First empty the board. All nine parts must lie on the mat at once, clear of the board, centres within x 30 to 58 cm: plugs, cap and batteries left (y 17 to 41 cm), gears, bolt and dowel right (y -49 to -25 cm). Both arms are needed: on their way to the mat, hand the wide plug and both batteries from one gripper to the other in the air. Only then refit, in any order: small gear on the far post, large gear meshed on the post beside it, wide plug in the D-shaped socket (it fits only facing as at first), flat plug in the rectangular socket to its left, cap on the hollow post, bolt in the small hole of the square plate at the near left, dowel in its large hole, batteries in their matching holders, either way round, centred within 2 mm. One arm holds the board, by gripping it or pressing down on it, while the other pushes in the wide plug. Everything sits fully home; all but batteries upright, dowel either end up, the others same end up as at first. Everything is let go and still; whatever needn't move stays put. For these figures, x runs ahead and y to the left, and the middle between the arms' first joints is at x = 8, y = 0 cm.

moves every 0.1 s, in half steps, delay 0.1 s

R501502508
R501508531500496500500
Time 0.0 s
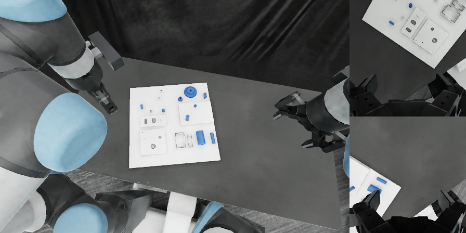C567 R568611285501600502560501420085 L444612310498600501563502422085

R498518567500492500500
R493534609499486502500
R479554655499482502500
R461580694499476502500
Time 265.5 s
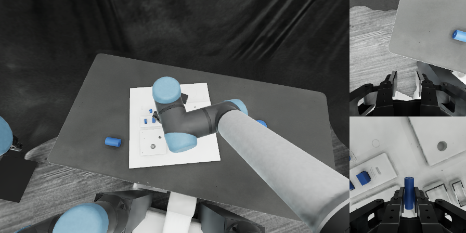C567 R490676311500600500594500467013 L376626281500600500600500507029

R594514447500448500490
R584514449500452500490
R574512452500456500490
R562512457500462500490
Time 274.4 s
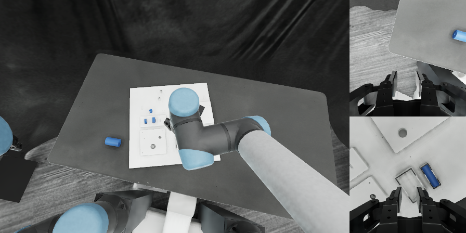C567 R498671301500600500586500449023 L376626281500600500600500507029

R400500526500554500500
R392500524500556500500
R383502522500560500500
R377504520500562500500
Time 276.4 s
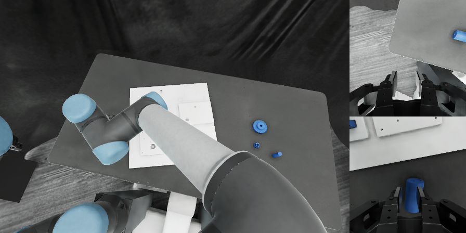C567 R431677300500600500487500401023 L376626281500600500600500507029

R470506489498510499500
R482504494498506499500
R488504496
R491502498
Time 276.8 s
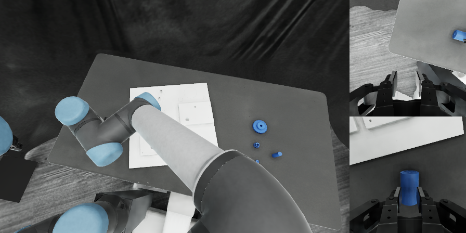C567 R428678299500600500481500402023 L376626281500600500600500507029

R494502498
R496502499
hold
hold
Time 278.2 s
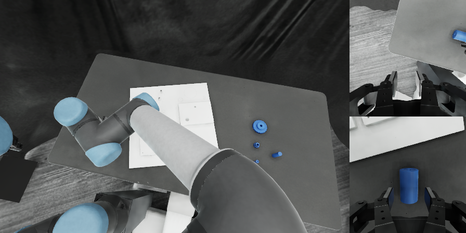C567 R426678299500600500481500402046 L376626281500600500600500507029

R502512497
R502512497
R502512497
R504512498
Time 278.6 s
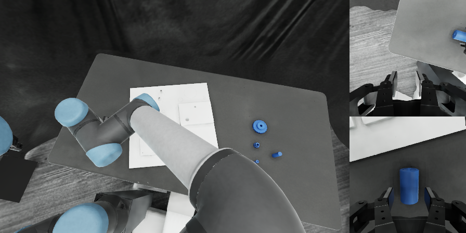C567 R426679299500600500481500402046 L376626281500600500600500507029

R504512498
R504512498
R504512498
R504512498
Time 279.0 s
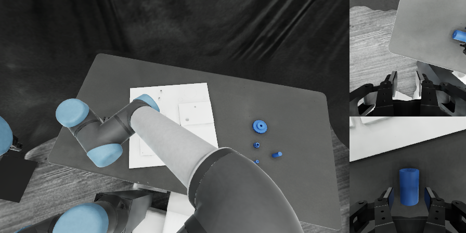C567 R426680299500600500481500402046 L376626281500600500600500507029

R504512498
R504512498
R504512498
R504512498
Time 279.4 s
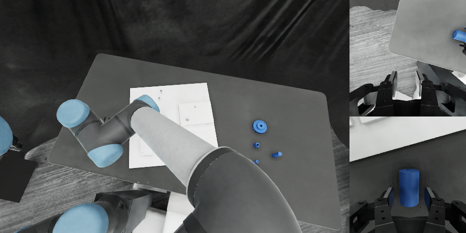C567 R426681299500600500481500402046 L376626281500600500600500507029

R504514498
R503514500
R503514500
R503512500
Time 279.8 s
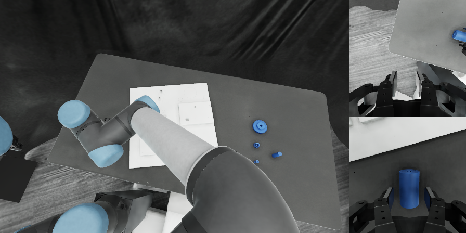C567 R426682299500600500481500402046 L376626281500600500600500507029

R504512498
R504512498
R504512498
R504512498
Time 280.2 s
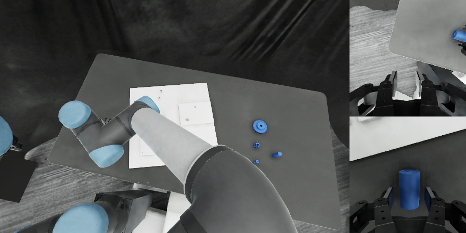C567 R426683299500600500481500402046 L376626281500600500600500507029

R504512498
R504512498
R504512498
R504512498
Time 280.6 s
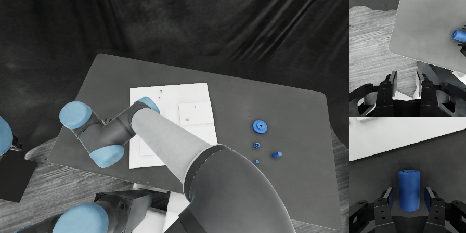C567 R426684299500600500481500402046 L376626281500600500600500507029

R504510498
R504508498
R504506498
R504506498
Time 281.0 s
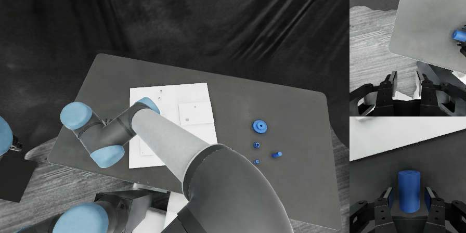C567 R426685299500600500481500402046 L376626281500600500600500507029

R503504500
hold
hold
hold
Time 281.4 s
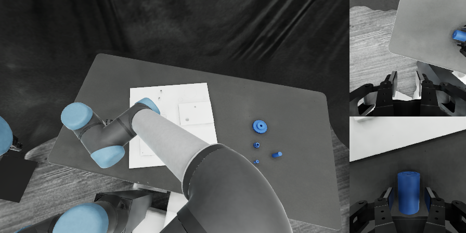C567 R427686299500600500481500402046 L376626281500600500600500507029

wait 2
R500498500500500500460
R500498500500500500460
R500498500500500500460
hold
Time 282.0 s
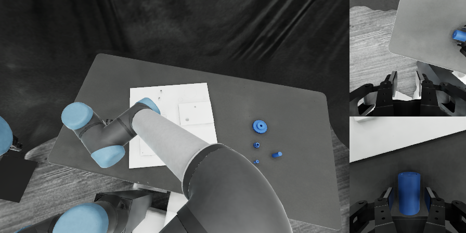C567 R427686299500600500481500402041 L376626281500600500600500507029

R500498500500500500464
R500498500500500500470
R500488500500500500470
R500478500500500500470
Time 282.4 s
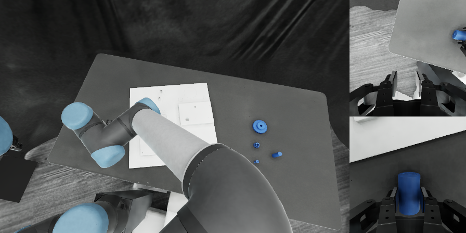C567 R427686299500600500481500402030 L376626281500600500600500507029

R500456500500482500490
R499436502500466500490
R506428502502450501490
R515424504502442501490
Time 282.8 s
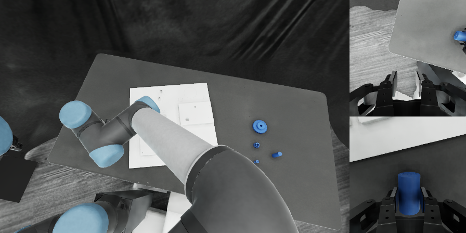C567 R427682298501600499487499401030 L376626281500600500600500507029

R525432504502436501490
R532440505502434501490
R526456503502448501490
R519470502502464501490
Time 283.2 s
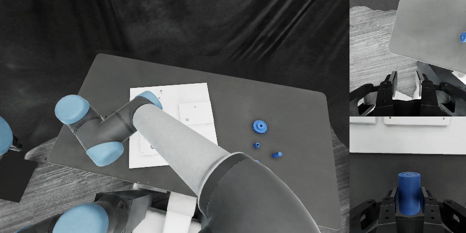C567 R430675299500600499512499401030 L376626281500600500600500507029

R512482502502480501490
R506488502502490501490
R504492501
R502492501
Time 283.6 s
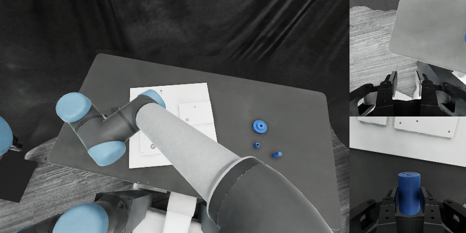C567 R432673299500600499523499403030 L376626281500600500600500507029

R500494500
R500496500
hold
hold
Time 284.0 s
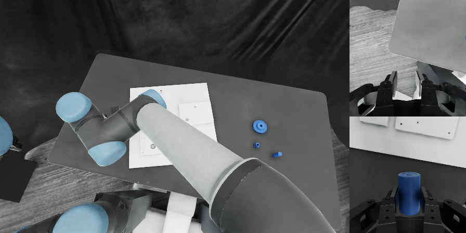C567 R432672299500600500524500403030 L376626281500600500600500507029

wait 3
R502502501
R508502503498496499490
R518502506498490499490
R531502509498482499490
R546500513500474500490
R560500517500468500490
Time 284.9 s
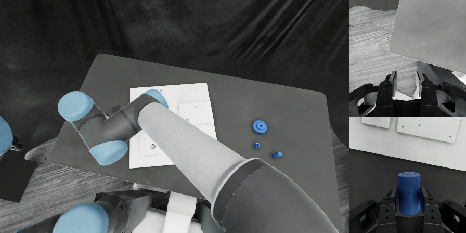C567 R434672300500600500527500404030 L376626281500600500600500507029

R573500520500460500490
R583500520500454500490
R593500521500448500490
R602500520500444500490
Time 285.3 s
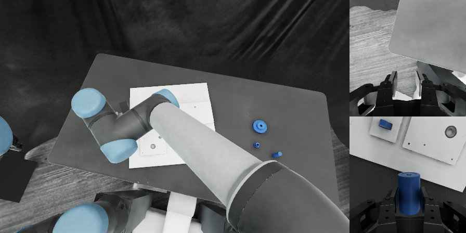C567 R442672302500600500542500409030 L376626281500600500600500507029

R610502519500440500490
R614502517500436500490
R620504513500434500490
R621504509500432500490
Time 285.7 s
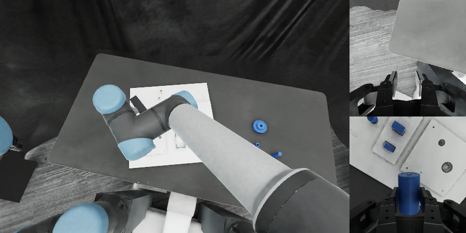C567 R454672304500600500563500422030 L376626281500600500600500507029

R623506503500430500490
R622506500500430500490
R622508495500430500490
R617508491500430500490
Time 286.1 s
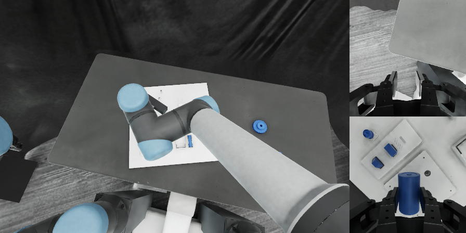C567 R469673305500600499582500443030 L376626281500600500600500507029

R612510487500432500490
R608510483500434500490
R600510480500438500490
R593510479500442500490
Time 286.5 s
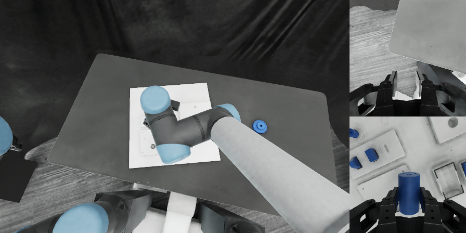C567 R483674304500600499595500468030 L376626281500600500600500507029

R583510479500446500490
R575508480500450500490
R565508480500456500490
R553506481500462500490
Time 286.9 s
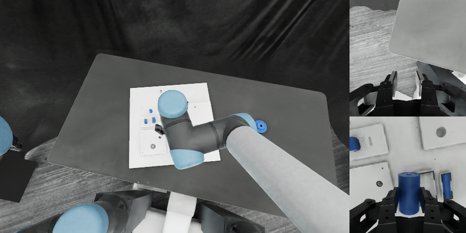C567 R493675301500600500600500491030 L376626281500600500600500507029

R542506485500470500490
R530504488500478500490
R519502495500486500490
R511502496500492500490
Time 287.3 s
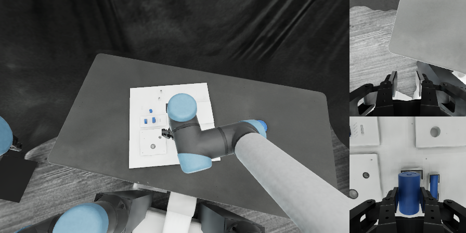C567 R499676299500600500600500504030 L376626281500600500600500507029

R506500499
hold
hold
hold
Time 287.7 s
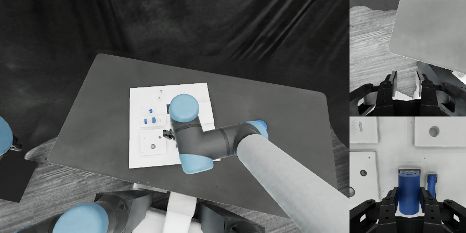C567 R499676299500600500600500507030 L376626281500600500600500507029

hold
R501502498
R501504498
R501506498
R501506498
R500508500
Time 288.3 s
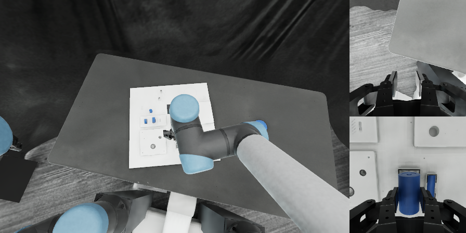C567 R500676299500600500600500507030 L376626281500600500600500507029

R500508500
R500510500
R498510499
R498510499
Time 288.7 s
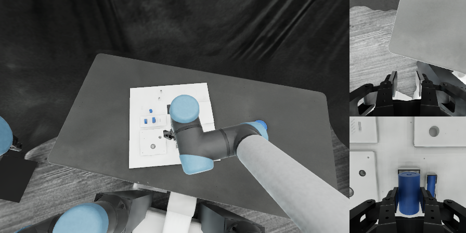C567 R500677299500600500600500507030 L376626281500600500600500507029

R498510499
R498510499
R500508497
R500508497
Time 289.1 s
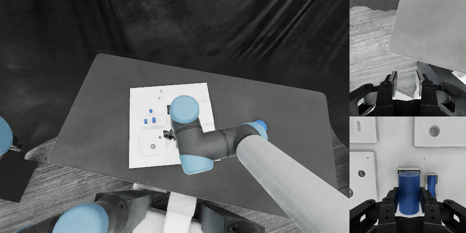C567 R500677299500600500600500507030 L376626281500600500600500507029

R500508497
R498506499
R500506500
R500504500
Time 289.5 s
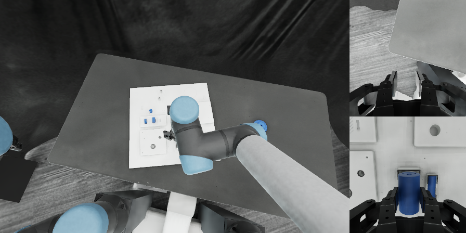C567 R500678299500600500600500507030 L376626281500600500600500507029

hold
R500502500
hold
R500502500
hold
R500502500
R500504500
R500506500
R500508500
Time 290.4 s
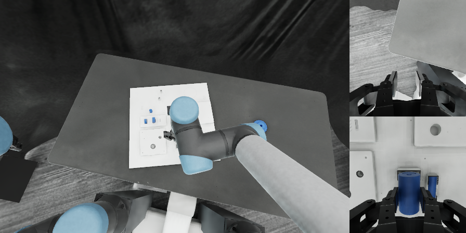C567 R500679299500600500600500507030 L376626281500600500600500507029

R500508500
R500508500
R500508500
R500508500
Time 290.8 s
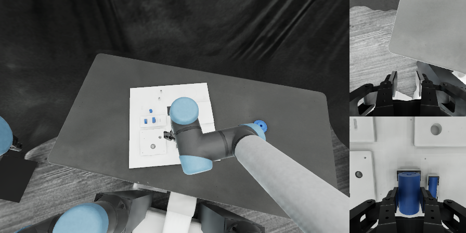C567 R500680299500600500600500507030 L376626281500600500600500507029

R500508500
R500508500
R500508500
R500508500
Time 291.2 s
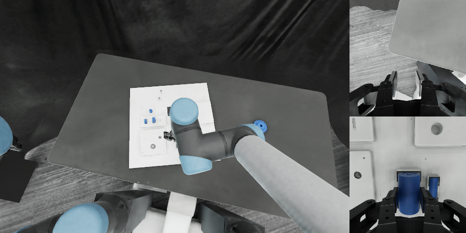C567 R500681299500600500600500507030 L376626281500600500600500507029

R500506500
R500504500
R500504500
hold
